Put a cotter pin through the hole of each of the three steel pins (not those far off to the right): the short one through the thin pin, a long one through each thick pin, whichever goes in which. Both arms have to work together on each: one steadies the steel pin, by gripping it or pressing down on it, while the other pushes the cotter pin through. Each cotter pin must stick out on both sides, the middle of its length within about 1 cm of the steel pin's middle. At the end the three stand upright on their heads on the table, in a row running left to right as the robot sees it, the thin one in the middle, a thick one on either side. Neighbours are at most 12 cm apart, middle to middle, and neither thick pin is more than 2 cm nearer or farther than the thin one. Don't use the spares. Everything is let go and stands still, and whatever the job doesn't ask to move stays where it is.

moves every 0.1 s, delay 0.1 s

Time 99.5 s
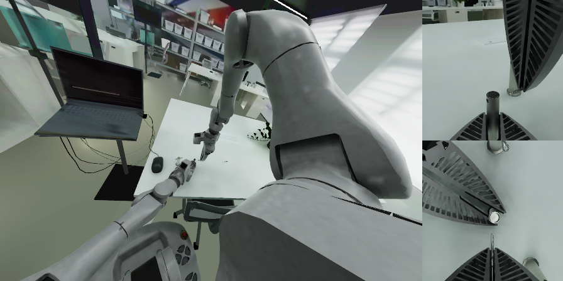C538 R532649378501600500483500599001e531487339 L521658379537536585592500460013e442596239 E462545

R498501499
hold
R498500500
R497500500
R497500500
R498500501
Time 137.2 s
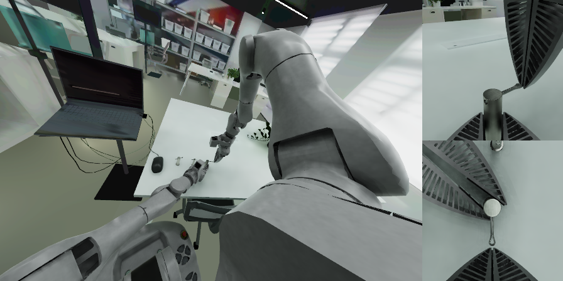C538 R555650381501600500484500599000e542490342 L543658381547536580586500449019e452588254 E462545

R490500500
R491499501
R494499500
R495499500
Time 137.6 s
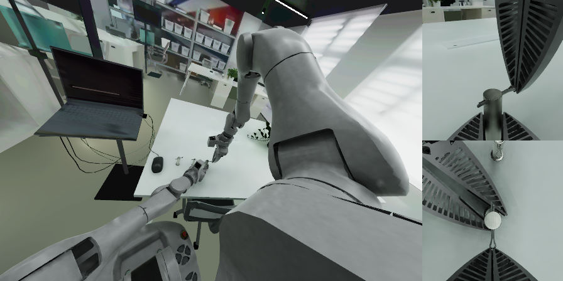C538 R552650381501600500484500599000e540489342 L543658381547536580586500449019e452588254 E462545

R495499500
R496499500
R497500500
R500494501
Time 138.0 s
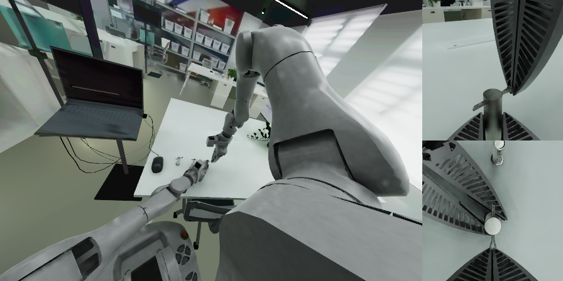C538 R551650381500600500484500599000e540488341 L543658381547536580586500449019e452588254 E462545

R503488501
R504470501500500500540
R501455500500499500540
R485448501501499502527
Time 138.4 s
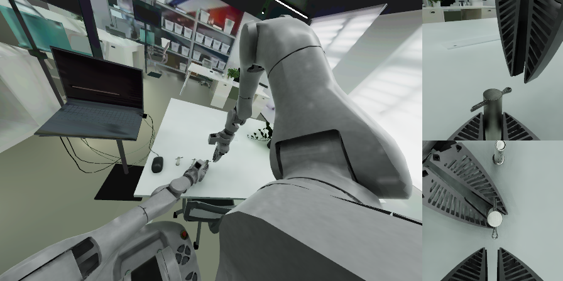C538 R553640380501600499484501599033e540482338 L543658381547536580586500449019e452588254 E462545

R473448500500500504505
R469448499500500506500
R469448500501500506500
R469448499501500506500
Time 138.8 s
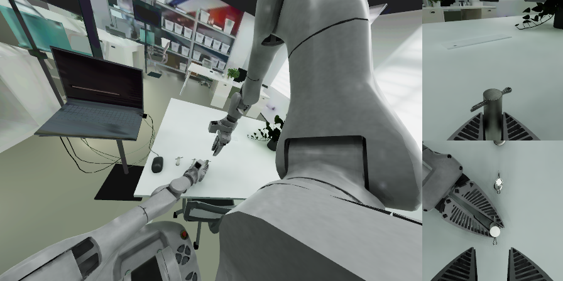C538 R542621378495600498484501599037e540469328 L543658381547536580586500449019e452588254 E462545

R469448499500500505500
R479468500500500503500
R493488503
R499498501
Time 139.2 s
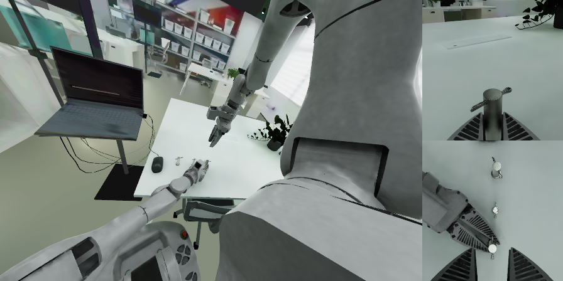C538 R534608378490600498484500599037e541461321 L543658381547536580586500449019e452588254 E462545

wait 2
L500500499500500500524
L500499499500500500524
L496498495500500500521
L493498490
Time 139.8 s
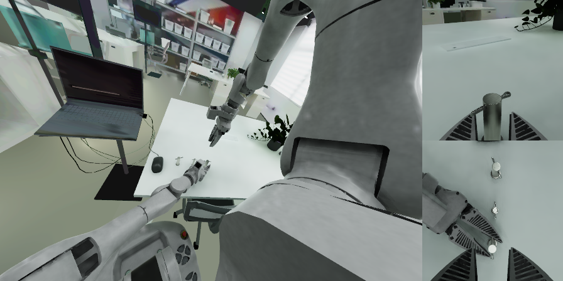C538 R534608378490600498484500599037e541461321 L543656381548535580586500449040e450589253 E462545

L491499487
L491500486
L491501487
L492501489
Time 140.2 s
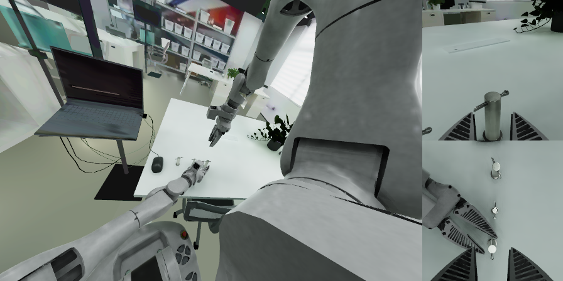C538 R534608378490600498484500599037e541461320 L540654376548535580586500449040e445591249 E462545

L495502492
L493487488
L490472482
L490481488
